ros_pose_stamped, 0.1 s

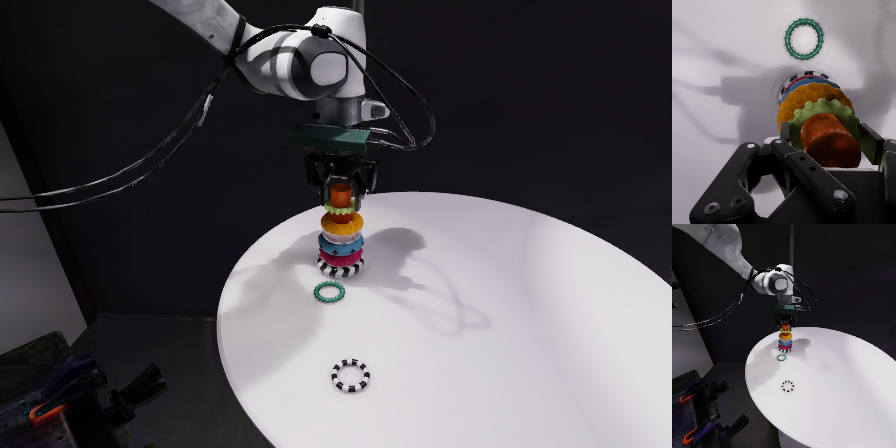R 684 27 155, -1 -1 -100, -43 90 0, 66. Camera 186 -479 509, 60 63 -49, 72 -70 -1
pose: {position: {x: 0.6841, y: 0.0268, z: 0.1546}, orientation: {x: 0.220, y: -0.975, z: 0.003, w: 0.007}}
gripper: {position: 0.0660}

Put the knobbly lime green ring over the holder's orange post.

pose: {position: {x: 0.6844, y: 0.0275, z: 0.1480}, orientation: {x: 0.220, y: -0.976, z: 0.001, w: 0.004}}
gripper: {position: 0.0496}
